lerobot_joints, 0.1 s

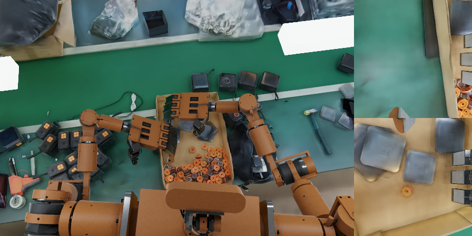R joints 145 -96 -114 -44 -92 -68 99, 464 18 68, -10 -32 -94, -80 -53 27, 89, tips -130 -41 141, -193 -140 125, -170 -170 122, -146 -198 111. L joints -98 -80 -96 94 -82 -104 -108, 301 209 90, -24 45 -86, 62 -61 -49, 115, tips -131 41 141, -208 171 111, -181 199 109, -155 226 96. Camera -46 55 1355, 39 2 -92, 6 -100 1
{"right_j1.pos": 144.8, "right_j2.pos": -96.5, "right_j3.pos": -114.3, "right_j4.pos": -44.2, "right_j5.pos": -92.3, "right_j6.pos": -67.9, "right_j7.pos": 98.6, "right_grip.pos": 78, "right_thumb_x.pos": -129.6, "right_thumb_y.pos": -40.7, "right_thumb_z.pos": 141.3, "right_index_x.pos": -193.4, "right_index_y.pos": -140.2, "right_index_z.pos": 125.2, "right_middle_x.pos": -170.3, "right_middle_y.pos": -170.4, "right_middle_z.pos": 121.9, "right_ring_x.pos": -145.7, "right_ring_y.pos": -197.5, "right_ring_z.pos": 110.6, "left_j1.pos": -97.9, "left_j2.pos": -79.8, "left_j3.pos": -95.6, "left_j4.pos": 94.5, "left_j5.pos": -81.7, "left_j6.pos": -103.9, "left_j7.pos": -107.6, "left_grip.pos": 95, "left_thumb_x.pos": -131.2, "left_thumb_y.pos": 41.4, "left_thumb_z.pos": 141.4, "left_index_x.pos": -207.6, "left_index_y.pos": 170.7, "left_index_z.pos": 111.1, "left_middle_x.pos": -180.8, "left_middle_y.pos": 199.1, "left_middle_z.pos": 108.6, "left_ring_x.pos": -154.9, "left_ring_y.pos": 226.3, "left_ring_z.pos": 95.8}

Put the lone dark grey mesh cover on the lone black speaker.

{"right_j1.pos": 145.6, "right_j2.pos": -96.0, "right_j3.pos": -113.9, "right_j4.pos": -43.1, "right_j5.pos": -91.6, "right_j6.pos": -69.2, "right_j7.pos": 98.6, "right_grip.pos": 77, "right_thumb_x.pos": -129.8, "right_thumb_y.pos": -41.2, "right_thumb_z.pos": 141.0, "right_index_x.pos": -193.8, "right_index_y.pos": -140.6, "right_index_z.pos": 125.5, "right_middle_x.pos": -169.9, "right_middle_y.pos": -170.0, "right_middle_z.pos": 121.2, "right_ring_x.pos": -145.2, "right_ring_y.pos": -197.1, "right_ring_z.pos": 110.7, "left_j1.pos": -98.3, "left_j2.pos": -80.6, "left_j3.pos": -94.8, "left_j4.pos": 94.4, "left_j5.pos": -80.8, "left_j6.pos": -103.0, "left_j7.pos": -107.5, "left_grip.pos": 94, "left_thumb_x.pos": -131.8, "left_thumb_y.pos": 41.3, "left_thumb_z.pos": 141.4, "left_index_x.pos": -207.6, "left_index_y.pos": 170.7, "left_index_z.pos": 111.1, "left_middle_x.pos": -180.8, "left_middle_y.pos": 199.1, "left_middle_z.pos": 108.5, "left_ring_x.pos": -154.7, "left_ring_y.pos": 225.9, "left_ring_z.pos": 95.4}
